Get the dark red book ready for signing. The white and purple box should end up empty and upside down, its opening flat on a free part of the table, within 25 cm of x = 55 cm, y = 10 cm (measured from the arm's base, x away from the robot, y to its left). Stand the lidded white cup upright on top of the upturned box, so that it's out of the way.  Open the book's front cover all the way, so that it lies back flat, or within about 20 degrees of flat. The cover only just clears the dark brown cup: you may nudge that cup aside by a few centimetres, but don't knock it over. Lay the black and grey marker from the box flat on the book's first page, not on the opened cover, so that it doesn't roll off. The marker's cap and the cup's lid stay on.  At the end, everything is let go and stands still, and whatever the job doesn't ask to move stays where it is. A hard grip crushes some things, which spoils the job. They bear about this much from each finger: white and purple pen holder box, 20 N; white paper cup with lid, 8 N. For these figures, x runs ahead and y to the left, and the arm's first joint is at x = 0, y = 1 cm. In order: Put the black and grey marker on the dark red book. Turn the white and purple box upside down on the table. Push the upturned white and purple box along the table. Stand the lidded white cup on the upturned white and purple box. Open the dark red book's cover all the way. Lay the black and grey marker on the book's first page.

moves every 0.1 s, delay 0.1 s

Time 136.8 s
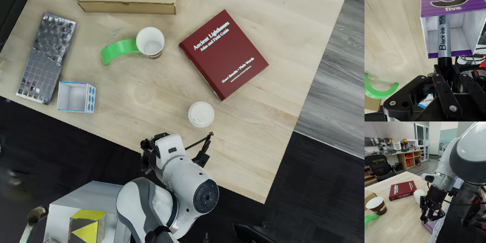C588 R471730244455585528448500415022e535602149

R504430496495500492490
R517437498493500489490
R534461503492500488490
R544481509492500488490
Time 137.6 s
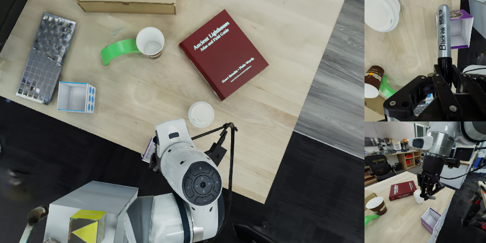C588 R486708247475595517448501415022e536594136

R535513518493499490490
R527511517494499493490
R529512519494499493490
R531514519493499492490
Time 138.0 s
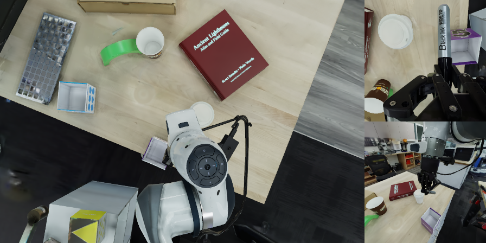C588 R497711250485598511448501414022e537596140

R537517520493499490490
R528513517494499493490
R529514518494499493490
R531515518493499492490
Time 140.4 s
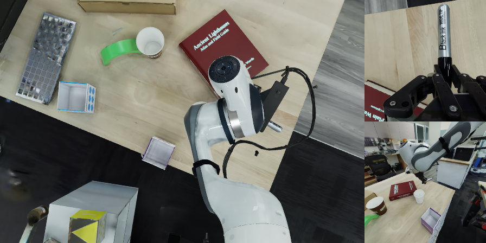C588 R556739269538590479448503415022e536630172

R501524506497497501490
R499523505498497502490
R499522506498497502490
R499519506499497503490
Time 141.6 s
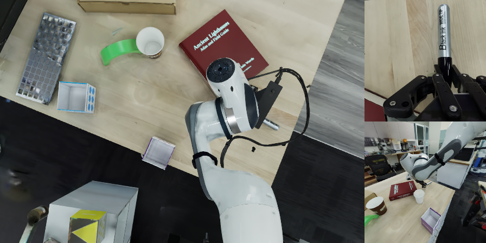C588 R557752269540589478449502414022e535639176

R498512504499499503490
R498510504499499503490
R498509504500499503490
R498507505500499503490
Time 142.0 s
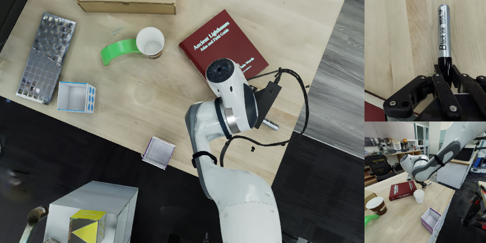C588 R557753269540589478450501414022e535640177

R498507504500499503490
R498507504499499503490
R498507503499499503490
R498505503
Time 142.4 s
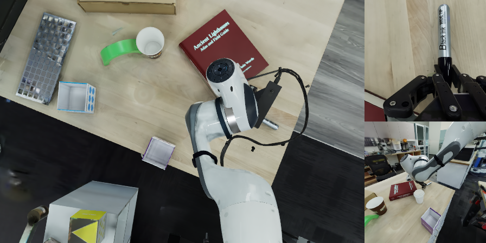C588 R557754270540589478449501414022e536640177

R499503502
hold
R498499499
R498498498
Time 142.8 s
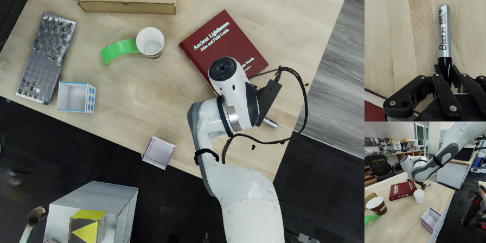C588 R557755271538590478450500413022e537642178

R498498497
R499498497
R499499497
R499499498
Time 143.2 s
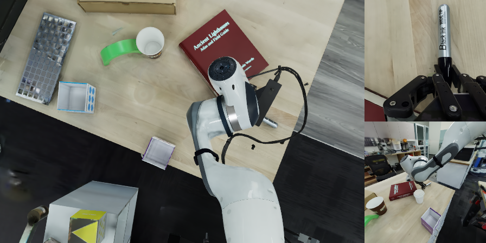C588 R557755271538590478451500413022e537642178

R499499498
R499499499
R499499499
hold
hold
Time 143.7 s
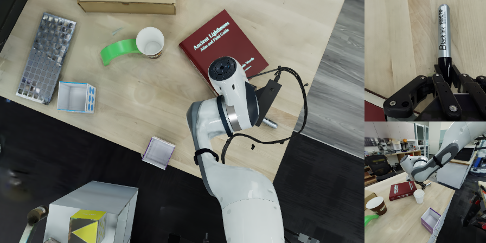C588 R557755271538590478450499413022e537642178

hold
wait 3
R500498499500500500518
R500498499500500500518
R500499499500500500518
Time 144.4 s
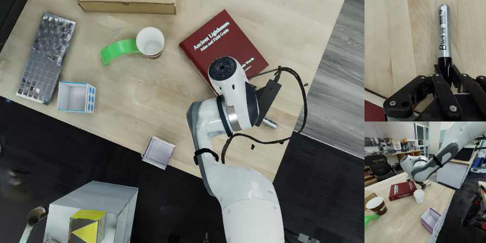C588 R556755271538590478450499413025e537642178

R501499499500500500512
hold
hold
R501501498
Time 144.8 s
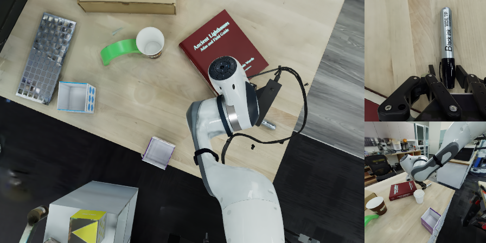C588 R557755271538590478450499413040e537642178

hold
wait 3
R498478499501500500540
R496455498502500501540
R479444488505499508540
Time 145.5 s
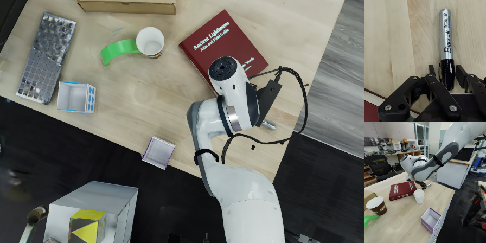C588 R557753271538590478450500413046e537640177

R464441476507498514536
R456454468508498518523
R454467463509498518510
R458479464508498517500
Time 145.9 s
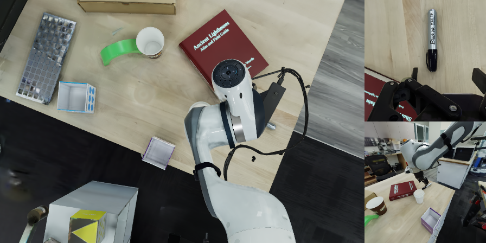C588 R547738267527595484451499413088e537624169

R460486466508498517500
R461489469509498517500
R464490473509498516500
R464488474509498516500
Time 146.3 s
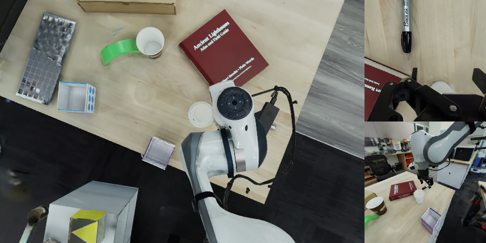C588 R535733258511599492453498412088e539610159

R462486474509498517500
R464486477509498516500
R463485477510498516500
R463485477510498516500
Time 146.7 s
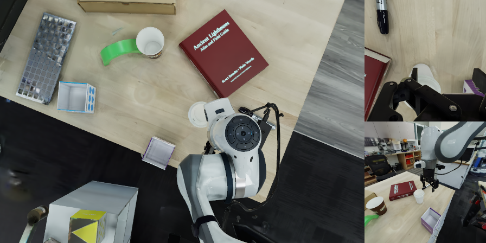C588 R523731250494600500454497411088e541603150

R465486478510498515500
R464487478510498515500
R463487478510498515500
R465488480510498514500
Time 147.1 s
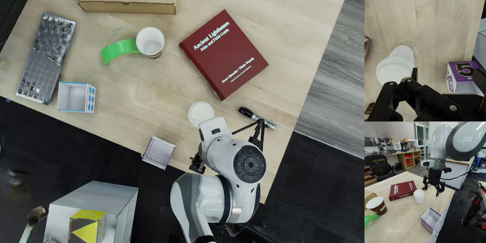C588 R511729242477597508456497410088e542597143

R465492480510498514500
R465495481510498514500
R466498482509498513500
R477497490507498509500
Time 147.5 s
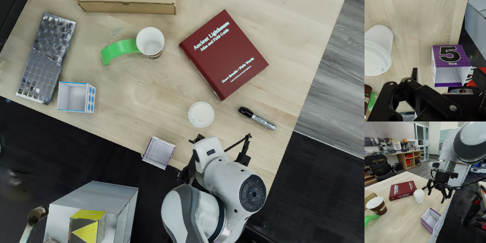C588 R500728234461591516458498409088e542595139

R482501498505499506500
R484503506504500504500
R484506509503500504500
R483509510503500503500
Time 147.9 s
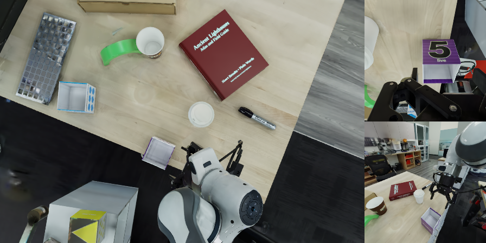C588 R495730230455588519459499409088e542595138

R484511511502500503500
R485510513502500503500
R485508515502500503500
R485506517502500504500
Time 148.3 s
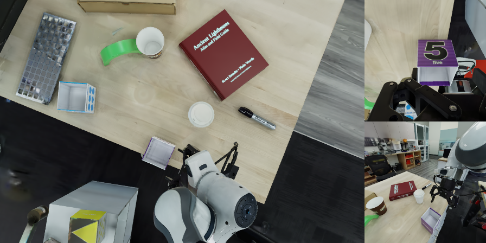C588 R492733229455587519459499409088e541596140

R485505518503500504500
R485504519503500504500
R487502519502500504500
R488500519502500503500
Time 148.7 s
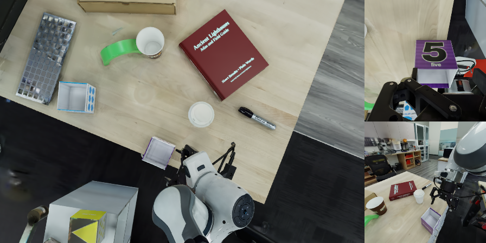C588 R491736228454586520460500408088e541597142

R489498519502500503500
R490498518502500503500
R490497517502501503500
R490498517502501503500
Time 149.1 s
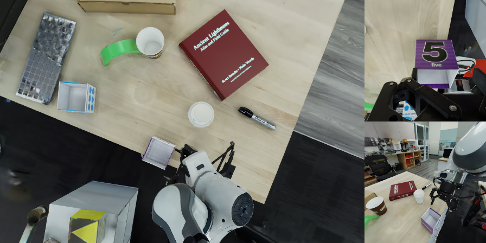C588 R490736229453586520460500408088e542597143

R492499516502501503500
R494500511
R498501506
R499501502
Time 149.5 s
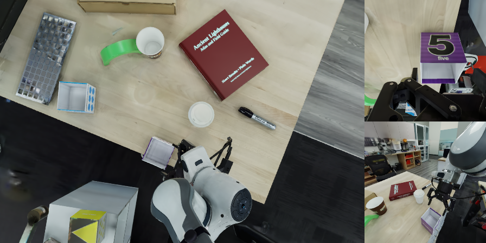C588 R488735233451585522459500409088e542599145

hold
R500498497
R500498497
R501498497
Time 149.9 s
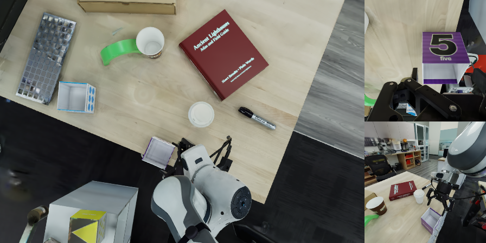C588 R488736234451584522459500409088e543600147

R501498497
R501498497
R501498497
R501498497
R501498497
R501498497
R501498497
R501498497
R501499498
hold
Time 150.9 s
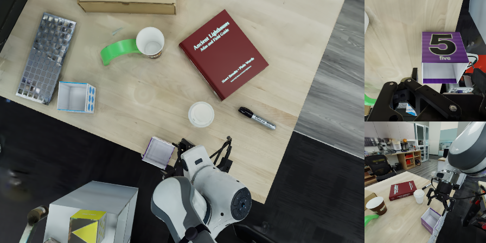C588 R488735233451584522459500409088e543599146

hold
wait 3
R499503501
R497506502
R496508503
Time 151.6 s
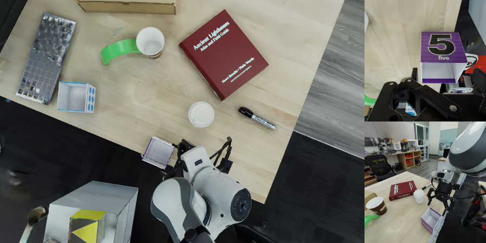C588 R488735233451585522459500409088e543599146

R496509504
R497509505
R498510505
R499510506
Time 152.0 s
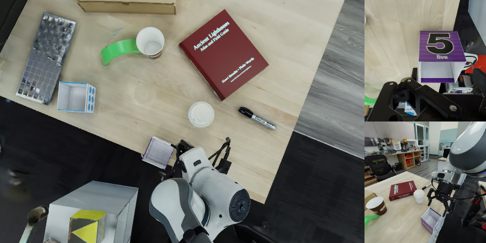C588 R487735232451585522459500409088e542599146

R499510506
R499510506
R499509506
R498508506
R497506507
R497503506
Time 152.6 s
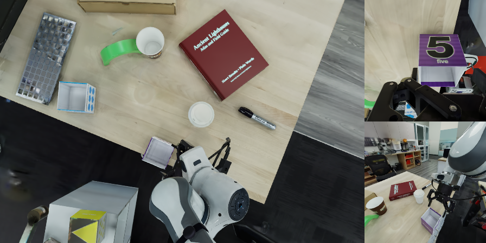C588 R487738232452585522459500409088e542600147

R497502505
R498500502
R499500500
R499499499
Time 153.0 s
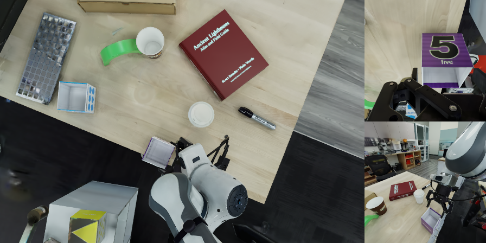C588 R486739234451585522459500409088e543602149

R499499499
hold
R499500499
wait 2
R500500499
R500500499
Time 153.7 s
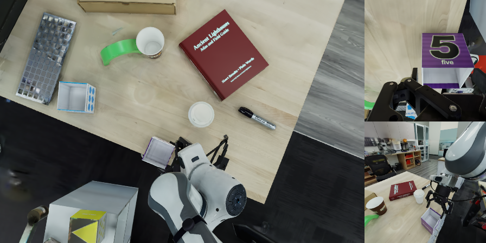C588 R486739234451585522459500409088e542602150

R499500499
hold
R497503500
R496506501
R496507501
R495508502
R495508502
R494508502
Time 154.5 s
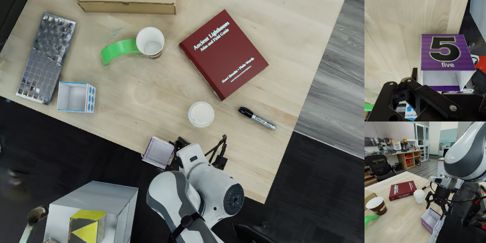C588 R485741235452585522459500409088e542603152

R495506501
R495506501
R494506502
R494506502
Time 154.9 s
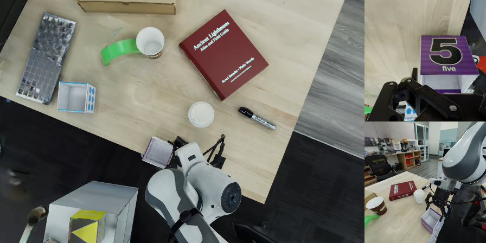C588 R484744235452585522459500409088e542605154

R495505502
R496503501
R498501501
R498499500
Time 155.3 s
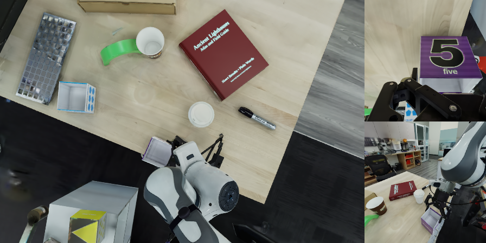C588 R483745235452585522459500409088e542606155

R498498500
R499498500
hold
hold
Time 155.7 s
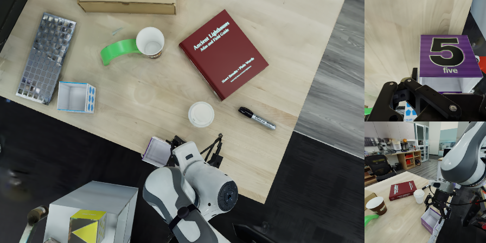C588 R482745235451585522459500409088e542606155

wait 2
R501499500499500500493
R501499500499500500493
R501499499499500500493
hold
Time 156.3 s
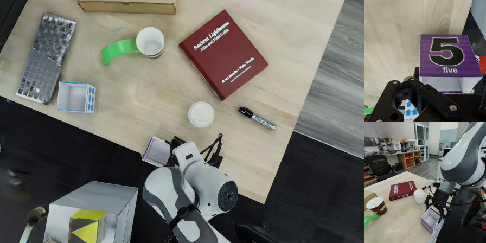C588 R482745236451585522459500409082e542606155

hold
hold
hold
hold
hold
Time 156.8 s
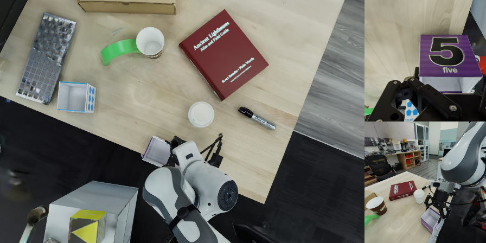C588 R482745236452585522459500409082e542606155

hold
hold
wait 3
R513485497499500496500
R524471494497500493500
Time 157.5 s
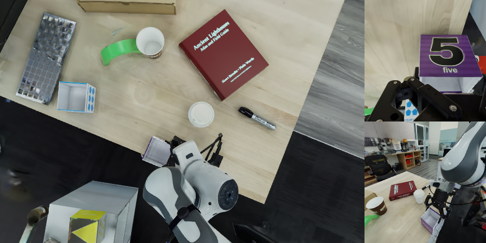C588 R483745236452585521460499409082e542605154

R537469491496501489500
R543471487495501487500
R545478483495501486500
R531487485497501490500
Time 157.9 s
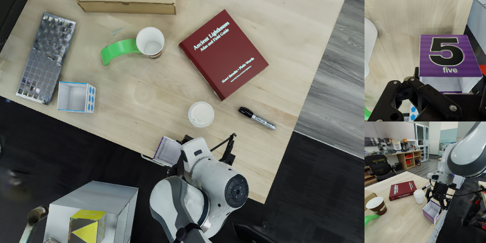C588 R496738235462591515459498409082e541600147

R531491487496505490500
R533494488495508489500
R530495491496509490500
R533492491496511489500
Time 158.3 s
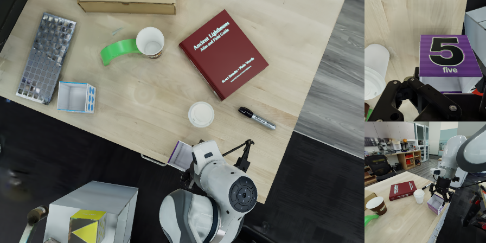C588 R507737231474596512452498412082e541596141

R535491491495513489500
R527491493496511491500
R529490493495512491500
R532491493494513490500
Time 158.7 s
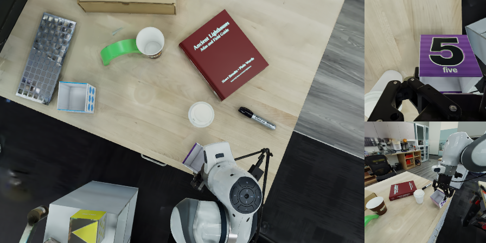C588 R519736228486599508441498419082e541594138

R538491493492516488500
R540491494491517488500
R537491497490517489500
R534492501489517489500
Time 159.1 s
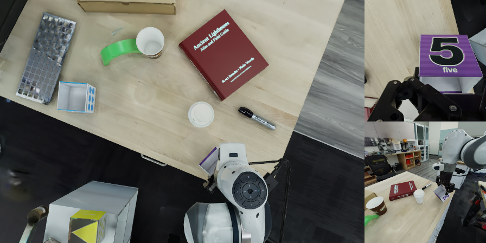C588 R531735224499600499429499430082e542593136

R532493504489517490500
R531495506488517490500
R528499509488516491500
R527504511487516491500
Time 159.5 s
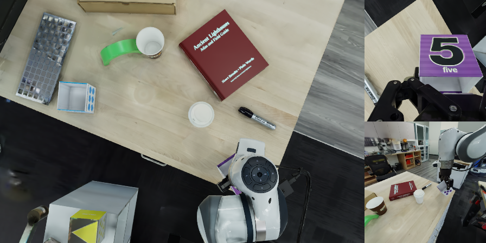C588 R544732220508598485416498446082e544594136

R525508513486516491500
R524510515485516492500
R522511516484516493500
R520511517484516494500
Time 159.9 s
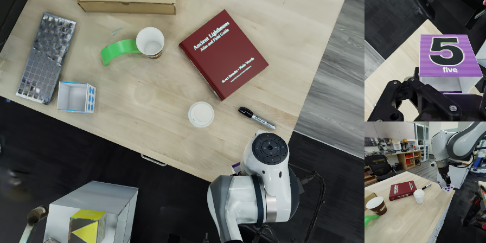C588 R554731218512594467407499463082e544597143

R516512518484517495500
R512513519484518497500
R507515519484518499500
R504516520484518501500
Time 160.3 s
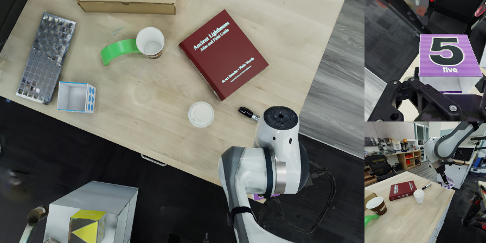C588 R562731217511585448402502481082e544605153

R501518520484518502500
R499519521484518502500
R496521521483517503500
R494522521482515504500
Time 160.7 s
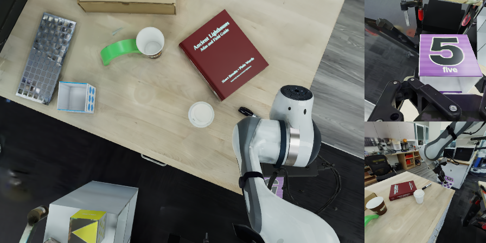C588 R566732217501574432400503501082e546616165

R492524522480511505500
R491526522478508506500
R490529522485504506500
R488531522493502505500
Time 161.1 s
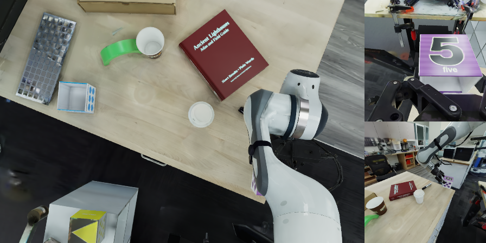C588 R567733218492556418401504513082e550633175

R487530519499500505500
R485523516501500505500
R484518514502500505500
R485517513503501505500
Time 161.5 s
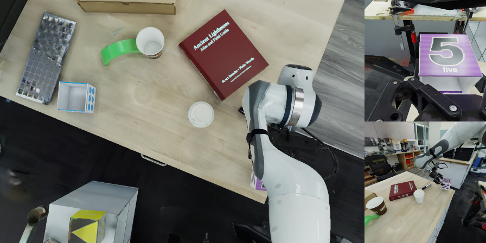C588 R568739220492551414401505513082e552646180

R486519511503501505500
R486520510503501505500
R486522510503501505500
R486523511503501505500
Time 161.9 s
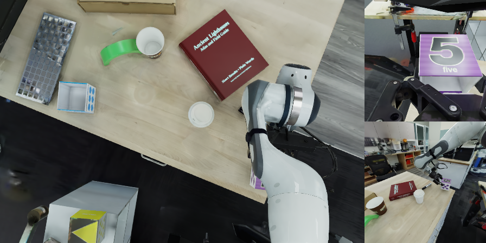C588 R568740220492551414401505513082e552647180

R486522511503501505500
R486520512503501505500
R486519512504501505500
R486517512504501506500
